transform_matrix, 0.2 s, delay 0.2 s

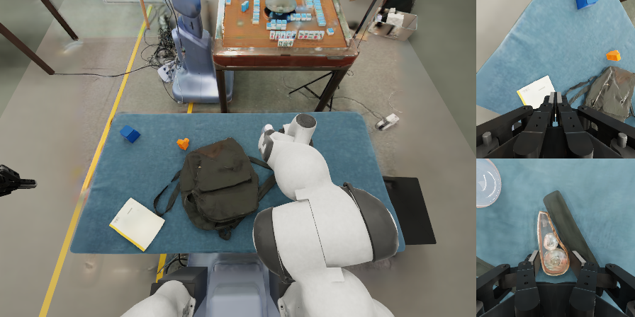R 596 -245 21, 0 -1 -100, 12 -99 1, 40. L 377 623 345, 22 -35 -91, 57 -71 41, 1. Camera 225 -18 890, 39 1 -92, 0 -100 -1
right matrix: 0.992 0.125 0.005 0.596 0.125 -0.992 -0.010 -0.245 0.004 0.010 -1.000 0.021; gripper: 0.040
left matrix: 0.790 0.571 0.223 0.377 0.612 -0.710 -0.348 0.623 -0.041 0.411 -0.911 0.345; gripper: 0.001

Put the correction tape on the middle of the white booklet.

right matrix: 0.992 0.125 -0.005 0.593 0.125 -0.992 -0.003 -0.242 -0.005 0.002 -1.000 0.039; gripper: 0.000
left gripper: 0.000
